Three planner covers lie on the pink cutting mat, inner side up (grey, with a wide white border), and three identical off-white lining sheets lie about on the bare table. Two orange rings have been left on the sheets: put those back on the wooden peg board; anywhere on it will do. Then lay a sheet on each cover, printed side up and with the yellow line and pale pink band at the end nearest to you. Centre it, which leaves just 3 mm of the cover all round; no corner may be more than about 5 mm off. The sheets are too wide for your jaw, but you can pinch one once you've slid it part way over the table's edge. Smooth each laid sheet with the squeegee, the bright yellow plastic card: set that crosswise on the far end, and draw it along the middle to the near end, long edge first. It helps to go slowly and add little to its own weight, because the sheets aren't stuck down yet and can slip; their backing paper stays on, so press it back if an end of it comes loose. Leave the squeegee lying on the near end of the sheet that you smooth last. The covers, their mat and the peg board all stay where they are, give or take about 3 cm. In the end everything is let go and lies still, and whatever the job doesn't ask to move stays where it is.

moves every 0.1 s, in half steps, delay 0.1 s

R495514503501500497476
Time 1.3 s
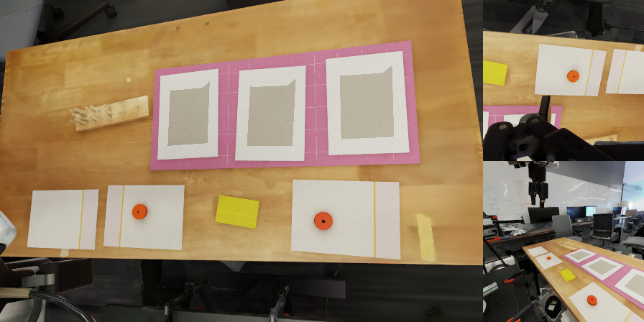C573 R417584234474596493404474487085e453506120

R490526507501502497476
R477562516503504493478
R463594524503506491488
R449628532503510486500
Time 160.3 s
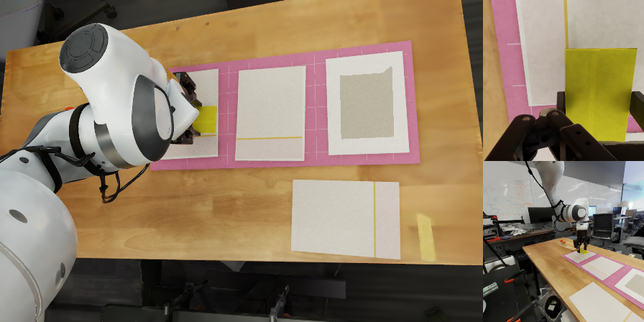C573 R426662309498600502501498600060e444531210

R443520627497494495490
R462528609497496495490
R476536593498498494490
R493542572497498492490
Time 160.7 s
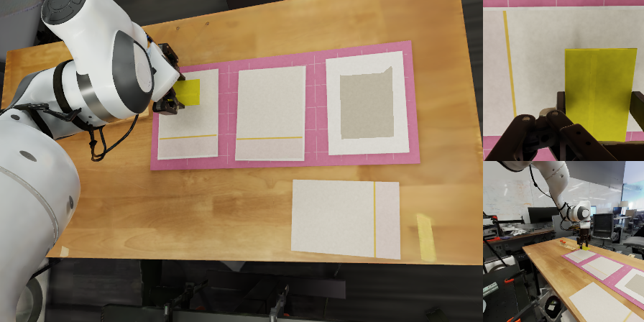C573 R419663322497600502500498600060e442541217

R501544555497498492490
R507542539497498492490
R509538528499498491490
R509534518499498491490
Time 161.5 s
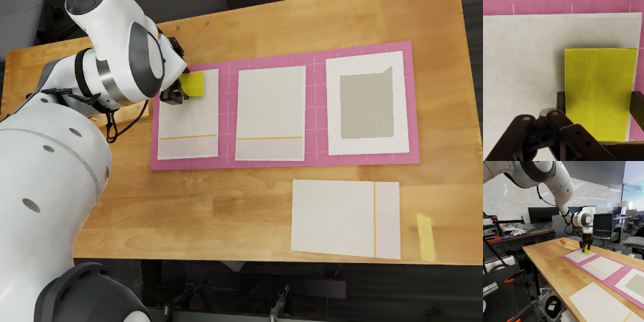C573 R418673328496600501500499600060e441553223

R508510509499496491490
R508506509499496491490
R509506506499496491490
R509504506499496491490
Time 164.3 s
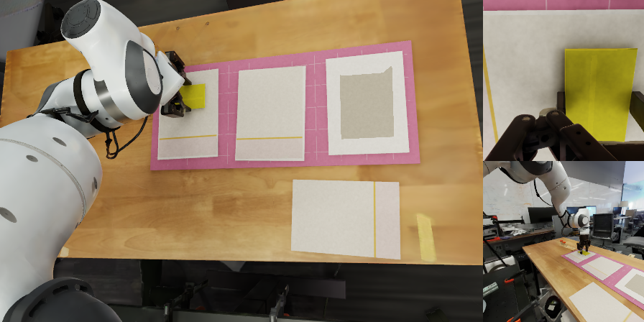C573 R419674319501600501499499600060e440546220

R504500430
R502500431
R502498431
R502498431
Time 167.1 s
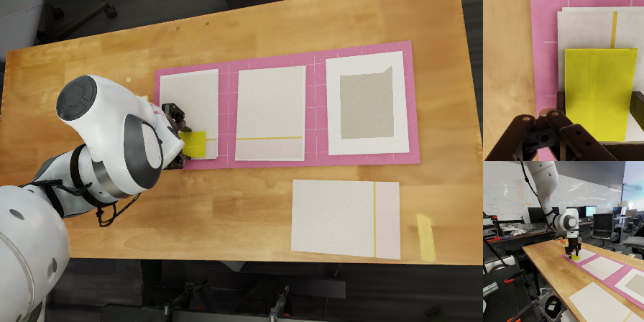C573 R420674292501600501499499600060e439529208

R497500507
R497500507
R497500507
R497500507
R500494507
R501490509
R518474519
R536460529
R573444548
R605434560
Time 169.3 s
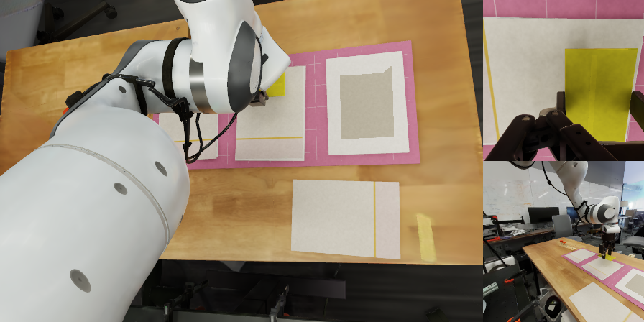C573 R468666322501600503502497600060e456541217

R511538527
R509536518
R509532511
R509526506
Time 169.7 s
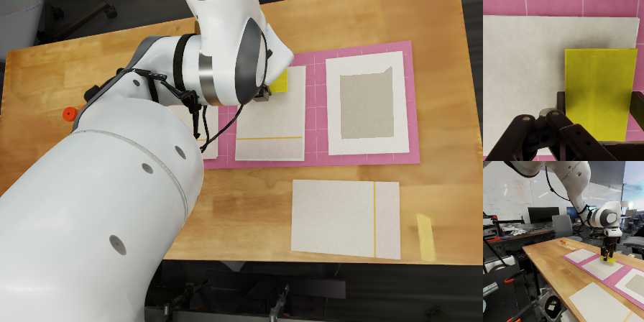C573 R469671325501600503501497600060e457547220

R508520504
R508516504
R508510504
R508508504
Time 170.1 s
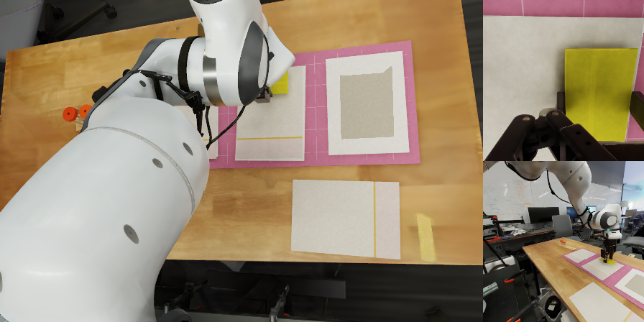C573 R469674325500600502501498600060e457549221

R508506504
R507504503
R508502502
R508502502
R508502502
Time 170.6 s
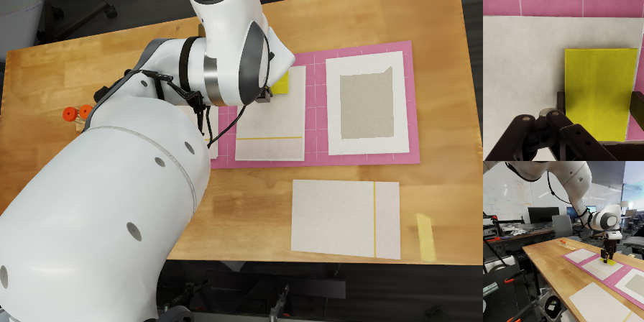C573 R469674326500600502501497600060e457549221

R507502500
R504502499
hold
hold
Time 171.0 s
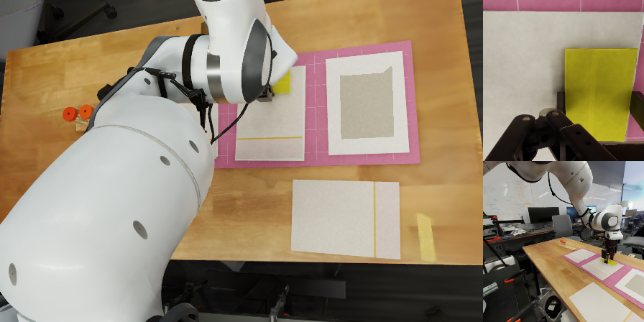C573 R470674326500600501502499600060e457550221

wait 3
R497498495
R499498491
R499496481
R498496472
R498496461
R497496449
R498496439
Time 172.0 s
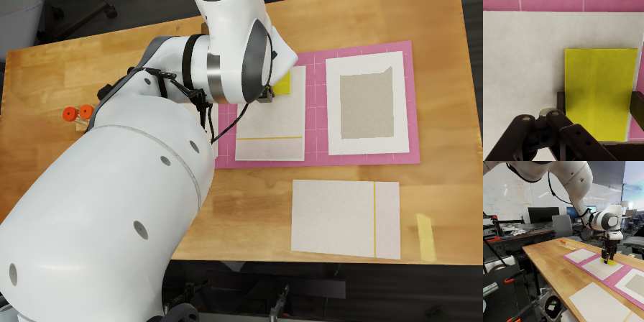C573 R470674324500600501502499600060e457549221

R497496435
R498494432
R498494432
R497494430
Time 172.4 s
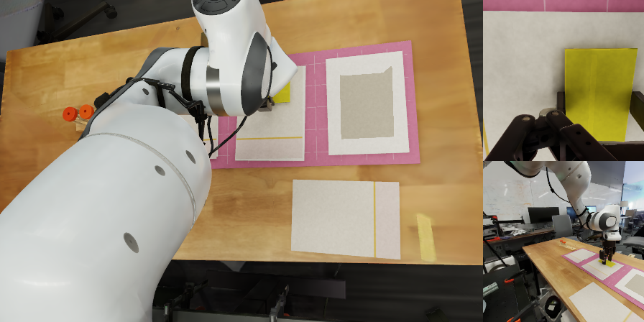C573 R469674318500600501502499600060e457544219

R498494432
R498494432
R499494431
R499494431
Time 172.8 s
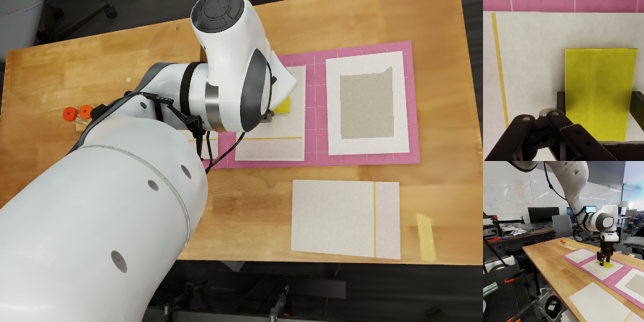C573 R469675313500600500503500600060e457541217

R499494431
R498494429
R498494429
R498494429
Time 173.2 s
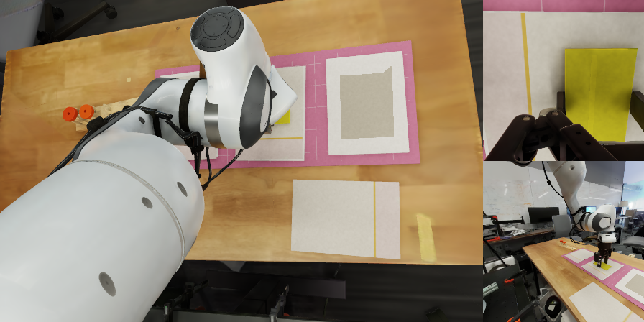C573 R469675307500600500503500600060e457537214

R499494431
R499494431
R499494431
R499494431
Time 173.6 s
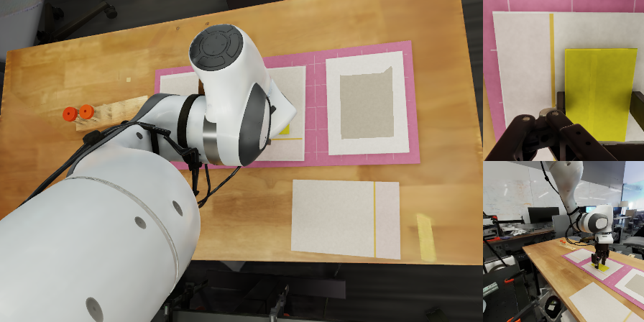C573 R469675301500600500503500600060e457533212

R498494429
R499496431
R499496433
R502496441e489470473
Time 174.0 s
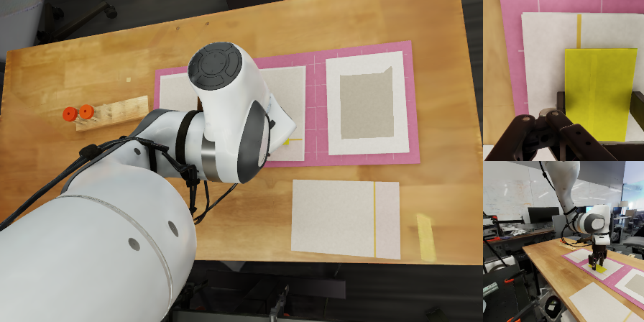C573 R468675295500600501503499600060e457530209

R502496448e490474478
R502496460
R502498467
R503498472
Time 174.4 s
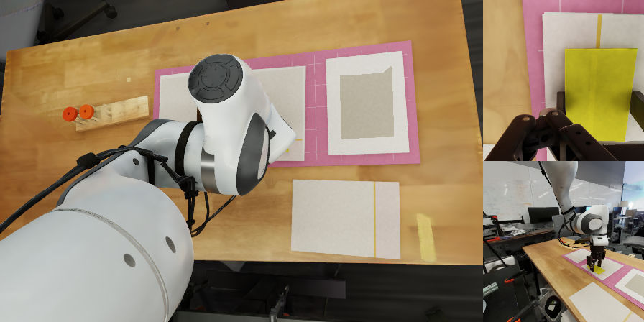C573 R468674292499600500502500600060e457529208

R502498474
R502496474
R502496474
R501498480
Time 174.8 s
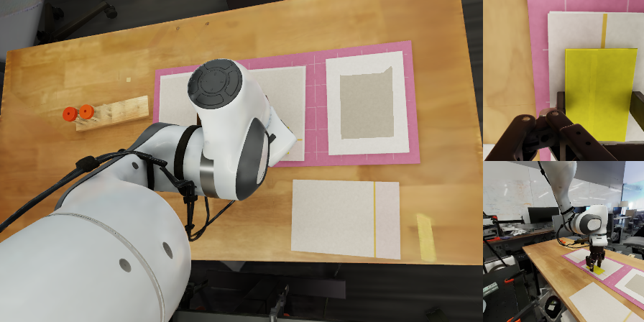C573 R468674290500600501502499600060e456528207

R499498488
hold
R501498504
R500498507
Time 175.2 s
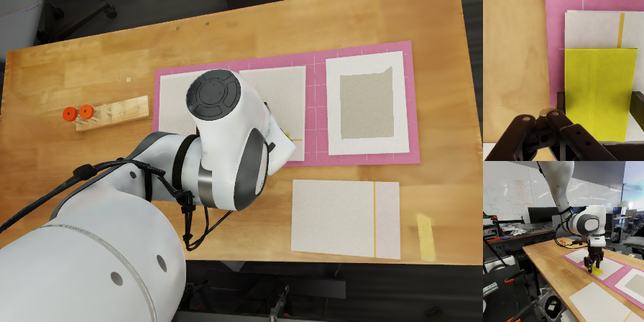C573 R468674288500600501502499600060e455527206

R501498509
R501498509
R501498509
R500498507
R500498507
R502500506
R501500504
hold
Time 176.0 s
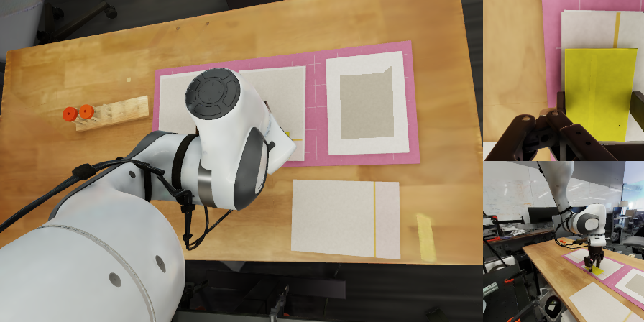C573 R468674289500600502502498600060e455527206

hold
hold
hold
hold
R500504500
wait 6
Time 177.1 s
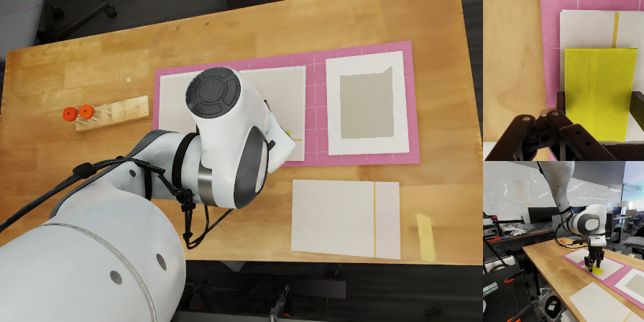C573 R468674289500600501502499600060e455527206

hold
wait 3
R499500498
R499500498500502500514
R499500498500502500513
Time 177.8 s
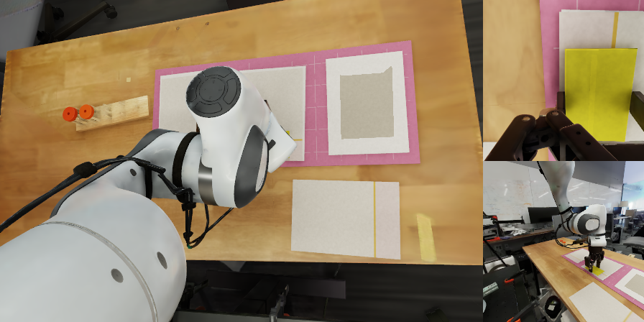C573 R468674289500600501502499600060e455527206

R499500498500502500513
R499500498500502500508
hold
hold
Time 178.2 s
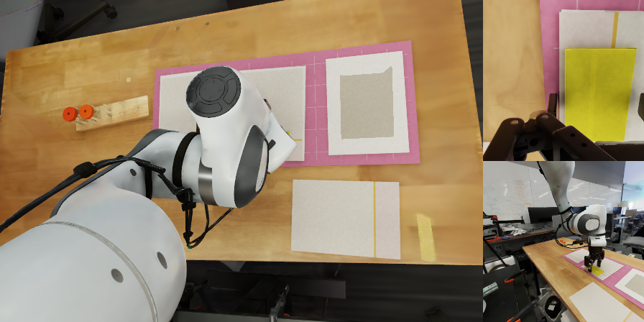C573 R468674289500600501502499600073e455527206

hold
hold
hold
hold
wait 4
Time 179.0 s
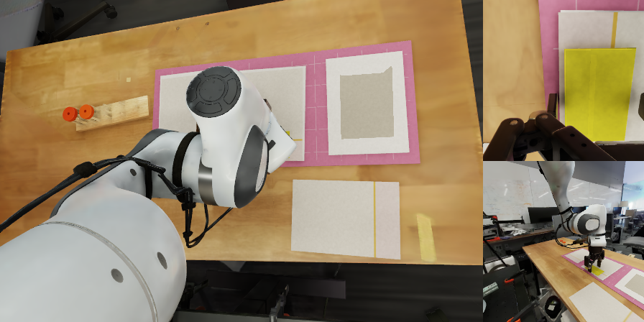C573 R468674289500600501503499600073e456526205

hold
R501488497
R501476497
R513446487
R525414476
R552392451500494500500
R574384427500486500500
R585406412500464500463
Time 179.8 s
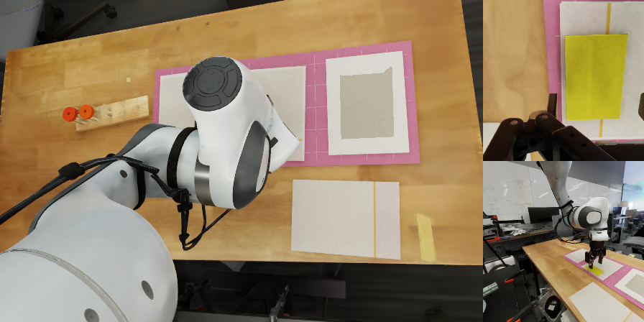C573 R475662285500600501501499600072e457520198

R590434404501446502463
R580472408503424501466
R570500414503408501475
R563516424504398502484
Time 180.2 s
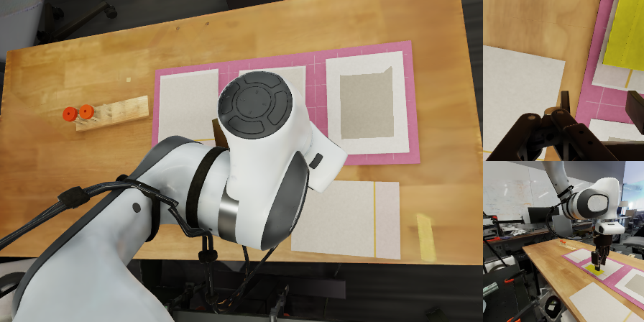C573 R487657274499600500473500596044e461515190

R561522433507394503493
R563522436508394502500
R565522439508392502500
R561524444508396502500
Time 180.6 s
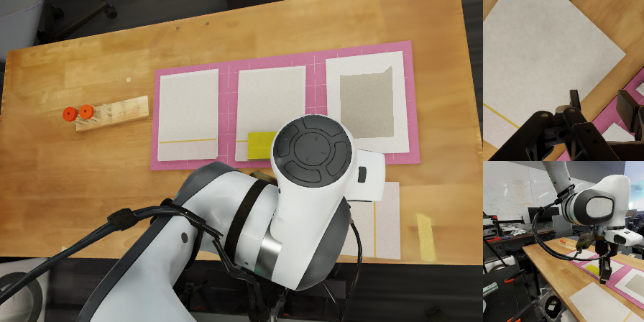C573 R496662263496600499429498570037e467514187

R560526450510400501500
R549536462510418501500
R540548473509436499500
R524554489506458498500e529526526
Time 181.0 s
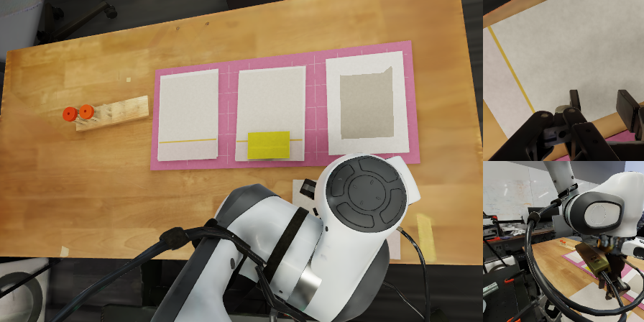C573 R504666255494600499407495536037e473515186

R513556501505472497500e525530534
R508546509505482497500
R511538512505488497500
R514524514504490495500
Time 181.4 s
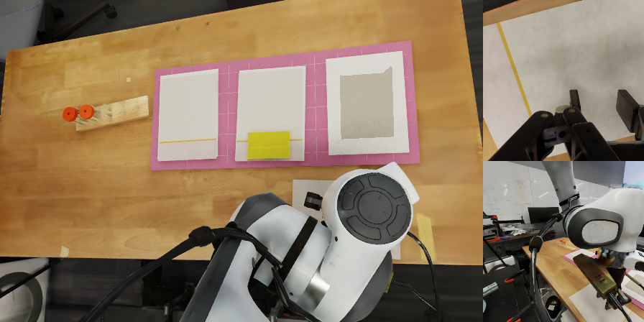C573 R504674253493600499404494528037e476518189

R516516516506492494500
R518508517506492494500
R517506515506492494500
R516508513504492495500
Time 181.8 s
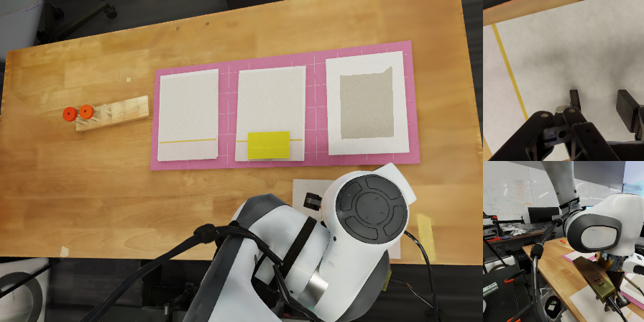C573 R504675253493600499404494528037e476519190

R516506513504492495500
R516506513504492495500
R515506512504492495500
R513506508502494496500
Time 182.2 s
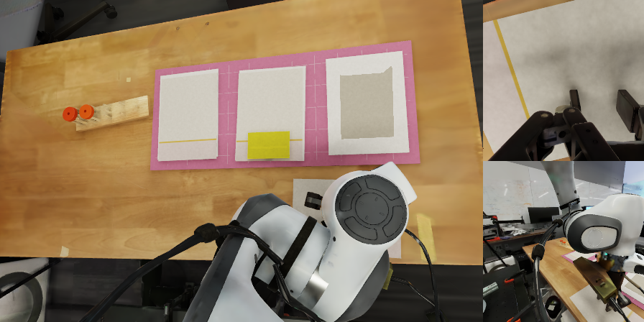C573 R505675255495600501403495525037e476519190

R508506504
R506506501
R503506501
R503506501
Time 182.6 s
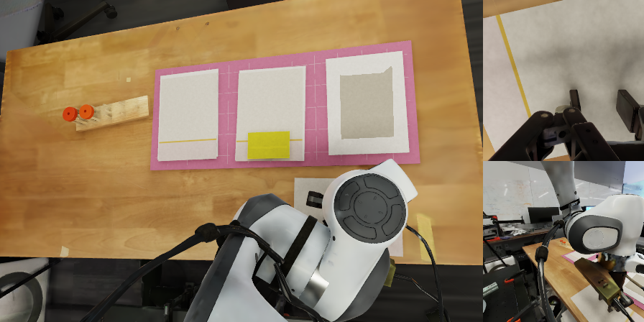C573 R505675255496600501403496524037e476520190

R503506501
R502506499
R502506499
R502506499
R502506499
R502506499
R502506499
R502506499
R499504498
R496504498
R488504493
R482502491
R474502486
R463502481
R456500477
R448500472
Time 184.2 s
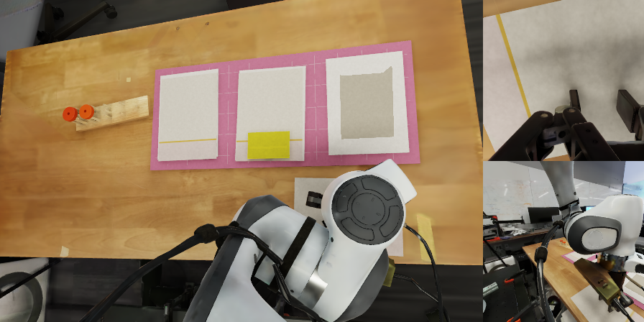C573 R505675255497600502403496523037e476519190

R440500468
R434500462496502505500
R431500457496504505500
R428500454494506506500
